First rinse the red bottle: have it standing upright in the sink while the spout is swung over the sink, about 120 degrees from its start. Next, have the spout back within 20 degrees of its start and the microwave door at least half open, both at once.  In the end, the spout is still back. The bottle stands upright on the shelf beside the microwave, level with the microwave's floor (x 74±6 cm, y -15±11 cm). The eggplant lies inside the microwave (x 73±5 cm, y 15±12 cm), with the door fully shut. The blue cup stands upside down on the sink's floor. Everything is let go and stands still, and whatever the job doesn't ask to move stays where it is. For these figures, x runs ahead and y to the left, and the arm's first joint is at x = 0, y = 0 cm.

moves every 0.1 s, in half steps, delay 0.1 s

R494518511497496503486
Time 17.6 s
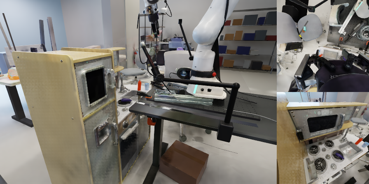C521 R534504555529595514475522406088e601418464

R488536521498492506486
R477570541495486512489
R469600557492480516500
R462630572488474521500
R456648583485472524500
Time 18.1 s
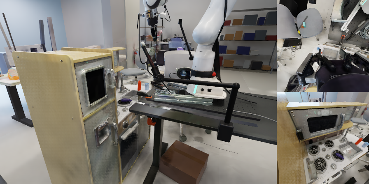C521 R531513561522596515480519404074e597418468

R452658590487470525500
R448660595487468525500
R447658596487468525500
R447656599488468524500
R448650605491468524500
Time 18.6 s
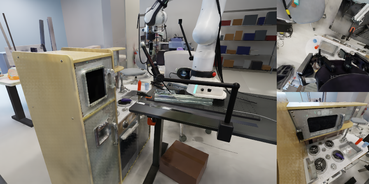C521 R522542575502600508496508400074e581421484

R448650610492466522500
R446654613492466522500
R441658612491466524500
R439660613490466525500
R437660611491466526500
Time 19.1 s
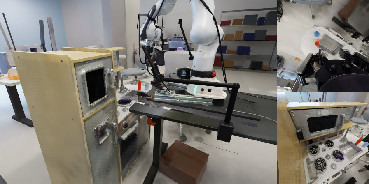C521 R514569591487599499515501401074e563434505

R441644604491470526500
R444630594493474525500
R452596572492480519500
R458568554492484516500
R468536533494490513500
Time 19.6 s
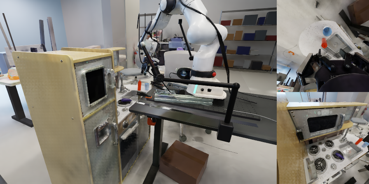C521 R507593606476597492531500405074e558455526

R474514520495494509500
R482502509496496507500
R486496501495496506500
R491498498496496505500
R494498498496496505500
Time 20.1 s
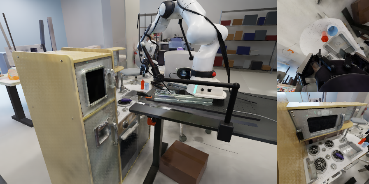C521 R504596609473596491533500406074e558461530

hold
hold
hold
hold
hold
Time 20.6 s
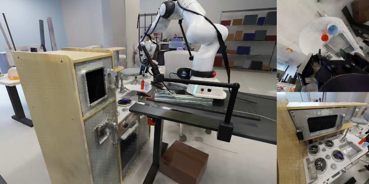C521 R504596609472595489535500406074e559461531

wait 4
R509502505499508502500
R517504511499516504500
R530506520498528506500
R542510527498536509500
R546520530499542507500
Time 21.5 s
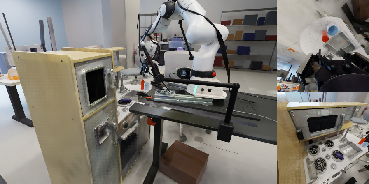C521 R505596611468594490528499404074e560462531

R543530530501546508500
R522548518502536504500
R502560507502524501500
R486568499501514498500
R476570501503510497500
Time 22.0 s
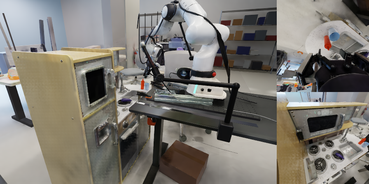C521 R511603614461592495510498401074e564465535

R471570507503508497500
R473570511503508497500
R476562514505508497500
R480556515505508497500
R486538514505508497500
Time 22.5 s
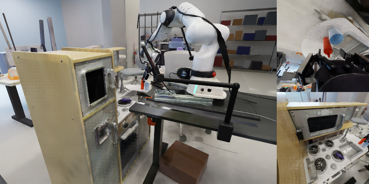C521 R506614613461592494509497400074e562474538

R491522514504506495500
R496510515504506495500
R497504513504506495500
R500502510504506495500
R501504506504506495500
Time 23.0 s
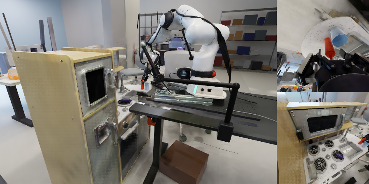C521 R505617614460592495508498400074e561477539

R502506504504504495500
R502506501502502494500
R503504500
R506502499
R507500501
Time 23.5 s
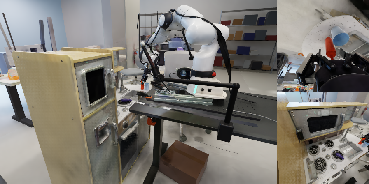C521 R504618614461592497506499400074e560478538

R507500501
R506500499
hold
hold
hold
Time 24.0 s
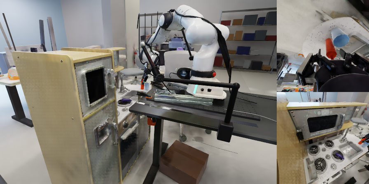C521 R505618615463593497506500400074e559478538

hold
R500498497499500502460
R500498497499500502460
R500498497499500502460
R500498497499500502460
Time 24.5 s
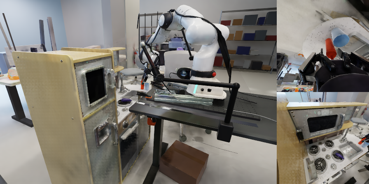C521 R505618615463593497506500400055e559478538

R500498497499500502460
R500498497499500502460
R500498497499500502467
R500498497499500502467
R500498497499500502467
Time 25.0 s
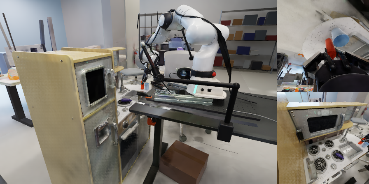C521 R505618615463593497506500400033e560478538

hold
hold
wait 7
R496480502
R492462504
R489428507
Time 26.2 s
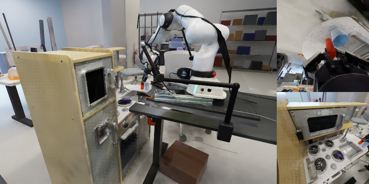C521 R505618615462592497506499400033e560477538

R488400508
R497366500
R509342489
R497360443501486493490
R482386402501474493490
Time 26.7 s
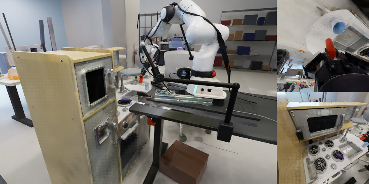C521 R501599616459591496507499400033e561466534

R460434363502462491490
R439472344504454493490
R431496338505450494490
R431506345507448495490
R432510356508448496490
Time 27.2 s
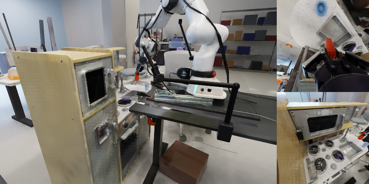C521 R490588590462591484531496405033e560452525

R433512367510450498490
R444544397513458497490
R454574424513466497490
R474608466511478499490
R485634496511488499490
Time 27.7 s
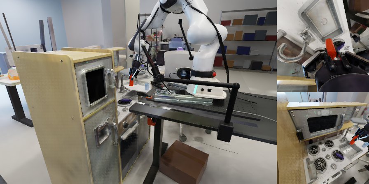C521 R479594564469591474555495417033e554452521

R492652519510494500490
R487658531512496502490
R481648536510498503490
R477638538509498505490
R477612538509500505490
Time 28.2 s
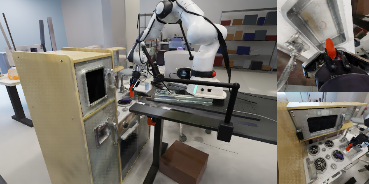C521 R480618560471592474559495419033e549466528

R477590538509500505490
R480570538509500505490
R479558535510498503490
R482542534510498503490
R485530531510498503490
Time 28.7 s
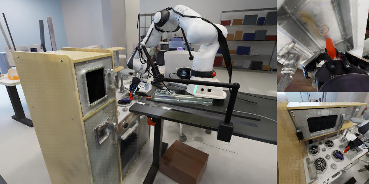C521 R479631561471592474558495419033e548478532

R486522530509500502490
R487518528509500502490
R488516527509500502490
R490516525509500502490
R492516519507500501490
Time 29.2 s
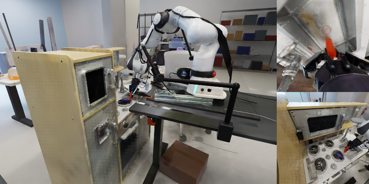C521 R478633563470592475558497419033e547480532

R494512513
R496508507
R497502503
hold
R500496497
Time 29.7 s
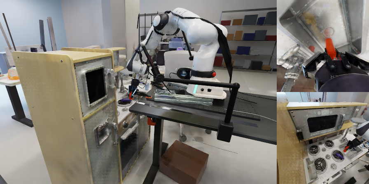C521 R477635565470593477558499419033e547483533

R500496497
R503496497
R503496497
R503496497
R503496497
R503496497
R503496497
R503496497500500500519
R503496497500500500519
R504496498500500500519
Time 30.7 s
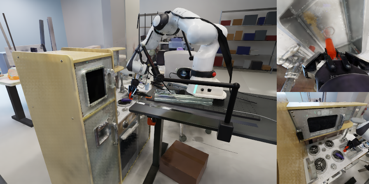C521 R477635565469592477558499419036e547483533

R504496498500500500512
R509476502
R515458507
R523422519
R531394531497502503500
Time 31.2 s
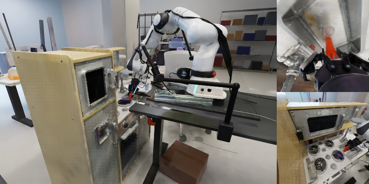C521 R477632566469593478559500419052e548480533

R520374561493514512500
R504366583484522523500
R479374604478534533500
R458388621473542542500
R441400632472546547500
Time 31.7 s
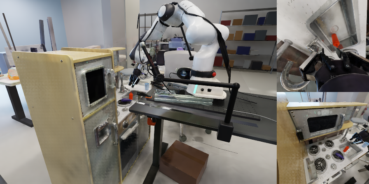C521 R478611580458589481549504413052e557470534

R429410641472546550500
R416432633473542548500
R411450624476540545500
R411490587481530533500
R412522554485520524500
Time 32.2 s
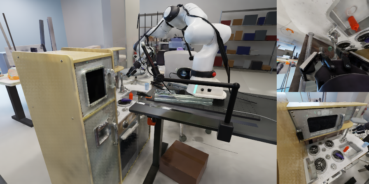C521 R467594602434573485525503403052e566474539

R416542527489512517500
R422552516491508511500
R430550515494508508500
R439544517495508506500
R460532524496508505500
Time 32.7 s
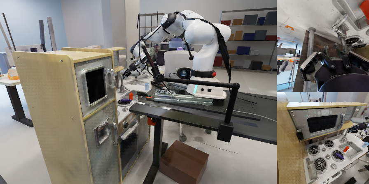C521 R454599603428568485521500402052e562485541

R477524528497508503500
R490516531497506503500
R499514530497506503500
R500512526497506503500
R499514523497506503500
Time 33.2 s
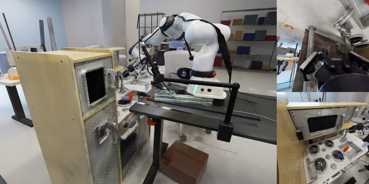C521 R450601603427567485520500402052e559489540

R500512518
R499508514
R498502509
R497496503
R497494497
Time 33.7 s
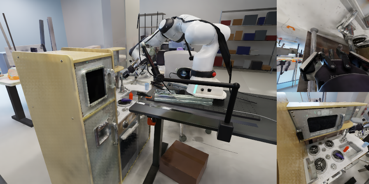C521 R451603606426566487517500402052e559493541

R498494496
R499496494
R501498496
R503498497
R504498498
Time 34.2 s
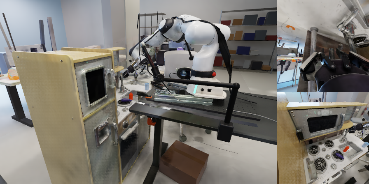C521 R450603606426566486517499402052e559493541

R504498498
R504498498
R504498498
R504498498501498498460
R504496498501498498460
R503496497501498498460
R503496497501498498462
R518496497501498496472
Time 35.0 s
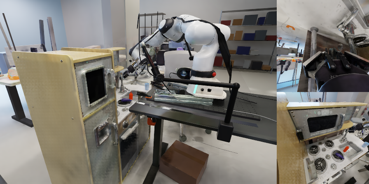C521 R450602606426566486518499402024e559492541

R536496501502498494480
R559496494503498490480
R581496489503498487480
R590496478504498485490
R593496468503496487490
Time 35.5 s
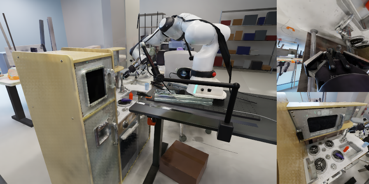C521 R455602606428568486518499402020e560489541

R582496464503496487490
R567496462502496491490
R548496467504496493490
R532496474504496495490
R521496478504496498490
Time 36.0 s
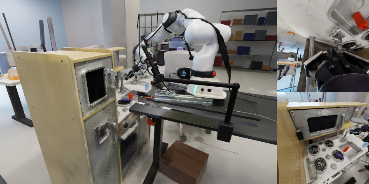C521 R465603603432572486518498402020e564482541

R514496483504494498490
R511496483503494500490
R510496485503494500490
R509494486
R505494488
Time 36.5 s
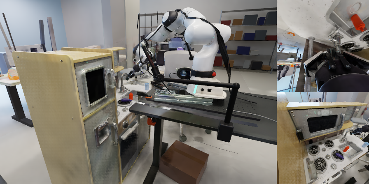C521 R467603602433573486519498402020e565480541

R499494492
R497496495
R493496496
R491496498
R490496500
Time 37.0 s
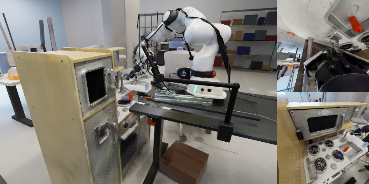C521 R468603601434574486520499402020e566479541

R490496500
R490496500
R490496500
R490496500
R490496500
R500496484500498500514
R511498468500494497509
R523500447501488493509
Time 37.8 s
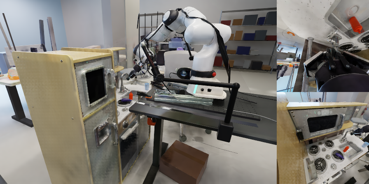C521 R468602600434573485521499402024e566478541

R542506436502486488500
R554512441504486485500
R556514448504488485500
R550516455507490485500
R543516460507492485500
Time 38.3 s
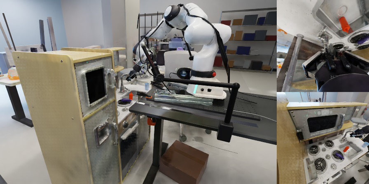C521 R469601586438575478532498405029e567471539

R534516468509492486500
R527516473509494486500
R522516492509498489500
R518518507508502491500
R519518518508504494500
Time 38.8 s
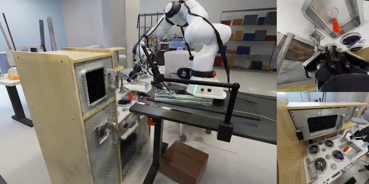C521 R472600576443578474539498408029e567466537

R518518525508504494500
R518518528508506494500
R517518530507506495500
R517518524505504494500
R510514516504504495500
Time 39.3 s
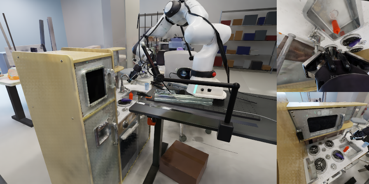C521 R473601577444580476538499407029e566466536

R502510510
R495504506
R492500504
R493498505
R496498505
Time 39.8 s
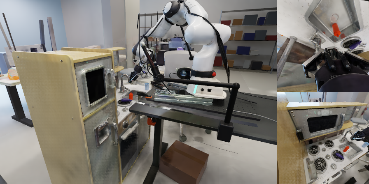C521 R475603578446581478538500407029e565466536

R496498505
R495498503
R495498503
R493498502
R494498501
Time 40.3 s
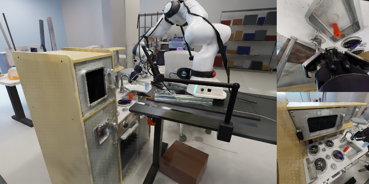C521 R475603579446581478537500407029e565466536

R494498501
R496500499
R497500497
R499502494
R501504493
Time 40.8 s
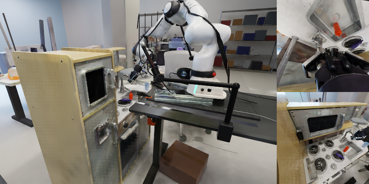C521 R474602580445581479536500407029e565466536

R502504494
R502504494
R502504494
R503502497
hold
hold
